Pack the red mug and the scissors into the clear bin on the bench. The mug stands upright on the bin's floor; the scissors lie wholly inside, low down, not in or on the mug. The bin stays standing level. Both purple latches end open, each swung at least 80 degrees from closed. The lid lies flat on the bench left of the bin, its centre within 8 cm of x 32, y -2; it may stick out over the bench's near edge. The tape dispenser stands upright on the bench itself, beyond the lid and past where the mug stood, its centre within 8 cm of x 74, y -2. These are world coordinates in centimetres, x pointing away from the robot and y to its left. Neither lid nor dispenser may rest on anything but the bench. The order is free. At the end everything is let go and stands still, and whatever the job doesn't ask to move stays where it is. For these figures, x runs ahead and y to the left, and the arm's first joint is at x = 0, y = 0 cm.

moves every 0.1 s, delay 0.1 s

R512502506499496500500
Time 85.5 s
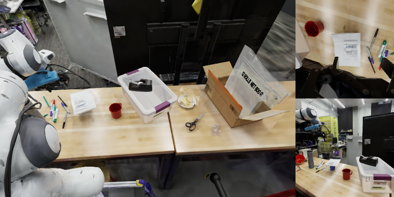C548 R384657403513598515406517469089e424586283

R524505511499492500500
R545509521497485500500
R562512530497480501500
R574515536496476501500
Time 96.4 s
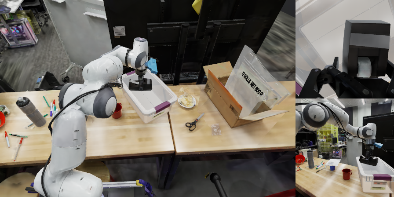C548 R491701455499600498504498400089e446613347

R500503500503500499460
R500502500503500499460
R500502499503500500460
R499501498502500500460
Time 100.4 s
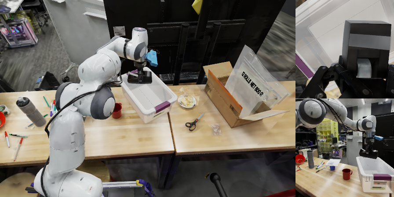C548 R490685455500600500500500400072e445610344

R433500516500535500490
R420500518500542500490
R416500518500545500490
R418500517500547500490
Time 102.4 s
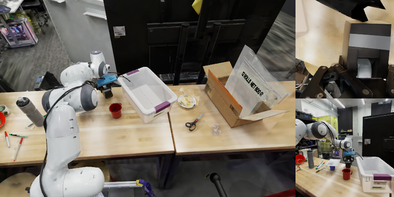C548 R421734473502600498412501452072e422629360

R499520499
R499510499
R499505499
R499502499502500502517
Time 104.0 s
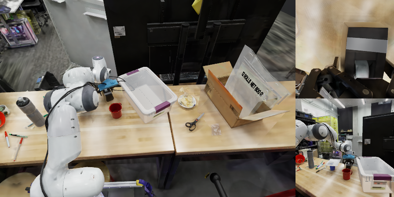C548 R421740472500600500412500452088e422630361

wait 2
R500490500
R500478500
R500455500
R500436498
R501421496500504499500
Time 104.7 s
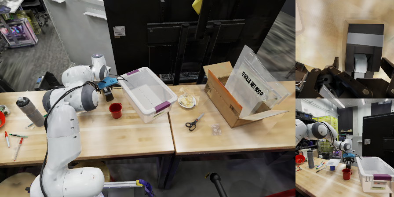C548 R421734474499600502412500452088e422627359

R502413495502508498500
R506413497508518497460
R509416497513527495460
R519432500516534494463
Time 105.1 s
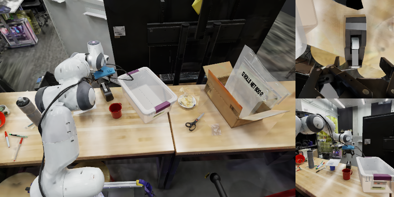C548 R420708476498600509408502460080e422617352

R528446505519537493474
R540467512521539494484
R548482518522539494495
R554494524522539494500
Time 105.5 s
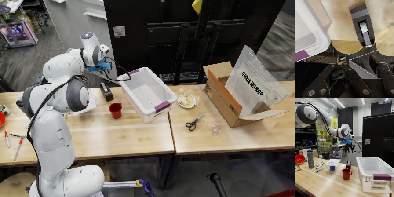C548 R426691478507597525401510491048e421608344

R556500529522539494500
R556502533523539494500
R556504538524539494500
R555505541524538493500
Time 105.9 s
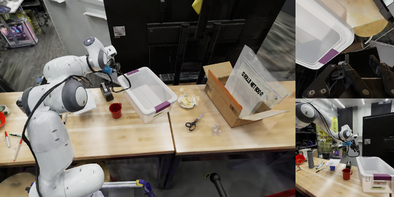C548 R446689486526588541408509538048e420609344

R555506545523536493500
R549507546519528493500
R543508547514520493500
R532514542509512493500
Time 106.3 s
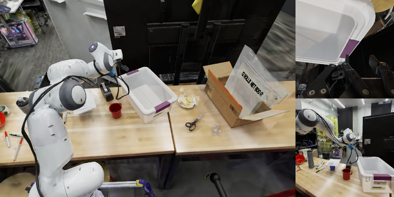C548 R464692493543579545427501568048e417616351

R524518537506506494500
R513521529504503495500
R505523523503501496500
R498520519503501497500
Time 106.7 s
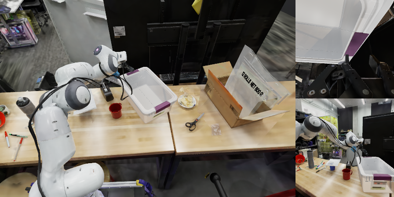C548 R472697499549575545432500574048e417625357

R496517517502500498500
R496510515
R497505514
R496502513
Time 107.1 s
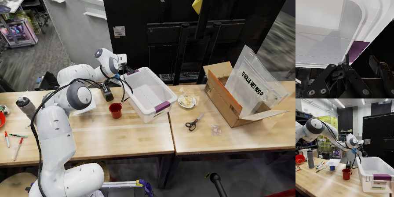C548 R472701500550574545432501574048e417628359

R496502513
R496503513
R496503512
R497502509
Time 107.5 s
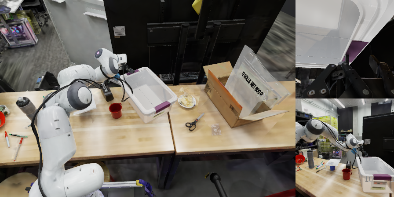C548 R472702501550574545432500574048e417629360

R498499506
R499500502
hold
hold
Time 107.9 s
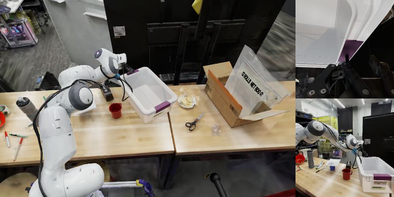C548 R471702504550573547432500573048e418631361

R500500498
R500500498
R500500498
R500500497
R500500497
R500500497
R500500497
R497500502
R495499506
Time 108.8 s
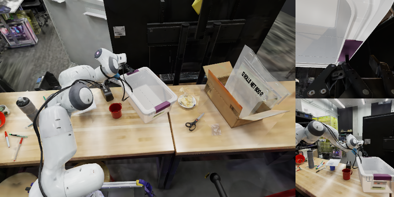C548 R471702504550573546432500574048e418632361

R492499511
R491499515
R491499519
R492499521
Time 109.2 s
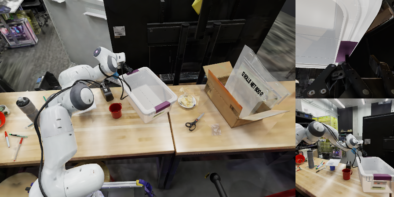C548 R469702505550574545433501574048e418633362

R491501521
R491504520
R493509518
R494513516
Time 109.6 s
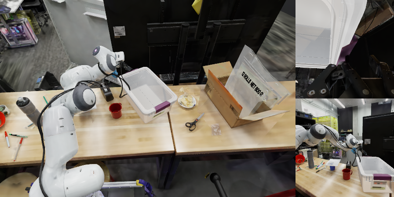C548 R468702508551574544433502574048e419637364

R495516513
R496518511
R496513510
R496509509
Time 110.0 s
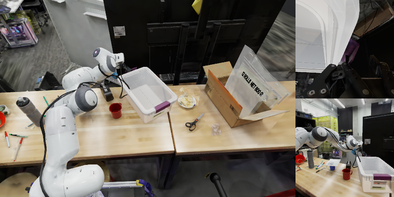C548 R467706510551574544433502574048e419641365

R497505508
R497503507
R497502506
R497502506
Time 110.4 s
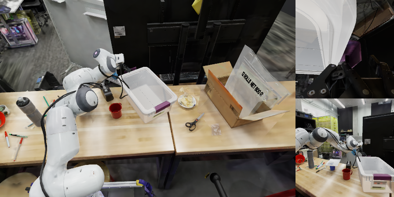C548 R467708510551573544433502574048e420642366

R497502505
R498502504
R499501503
R500501503
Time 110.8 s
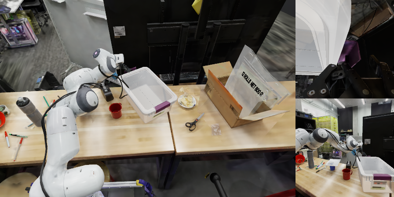C548 R466708511551573545433501574048e420643366

R500500501
hold
hold
R502499499
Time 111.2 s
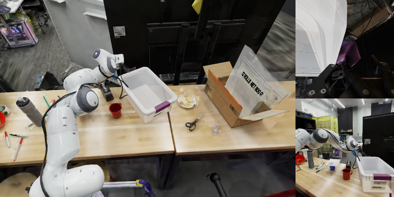C548 R466709512550573546433499574048e420644366

R502498499
R501498499
R501498499
hold
hold
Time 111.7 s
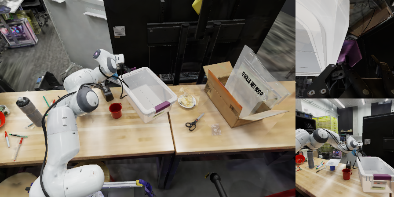C548 R466709512550573546432500574048e420644366

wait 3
R499488499
R499476498
R503458493499501501460
R506443487498501502460
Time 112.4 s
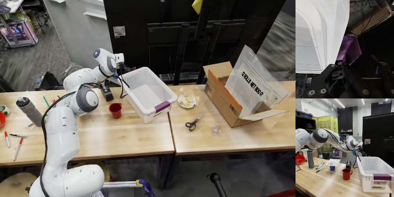C548 R466706513551572547432500573047e420642366

R519450463494503507460
R531464439490504512466
R541484418486505516477
R543498405484505519487
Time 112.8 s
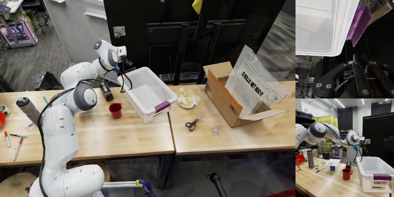C548 R474691506549575544434499575008e422632361

R538505400483504521500
R532506398484503522500
R529504399484502522500
R527502400485502521500
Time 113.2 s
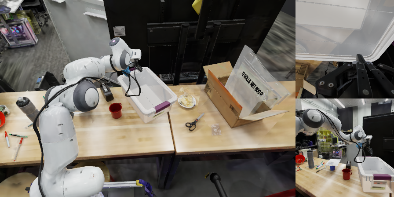C548 R493691482538587530439499579000e429616351

R527500402486502521500
R527499405486503521500
R528498407487503521500
R529498410487503520500
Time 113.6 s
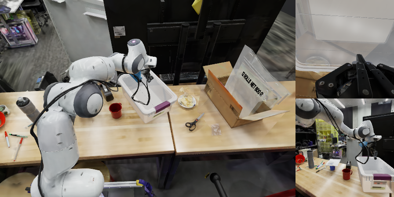C548 R507692454522596515443500582000e437606341

R527499417489502518500
R525500425490502516500
R519505437493501512500
R515508447494500509500
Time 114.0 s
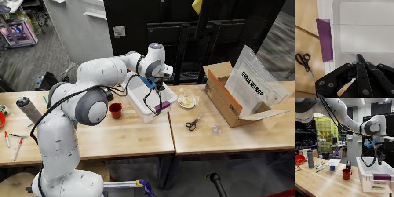C548 R520692430506600504447500585000e444602334

R507514460496500506500
R502518469498499504500
R496520481
R494520489
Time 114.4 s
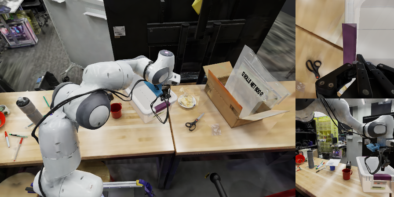C548 R526697419501600500447500585000e447601332

R494516495
R495513498
R495508500
R496505501
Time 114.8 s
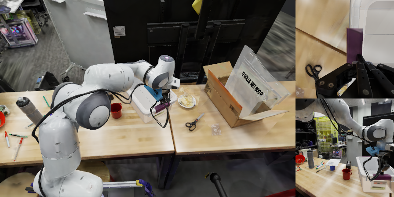C548 R525702416500600500447500585000e447601332

R496503501
R496503501
R496503501
R496503500
R497503499
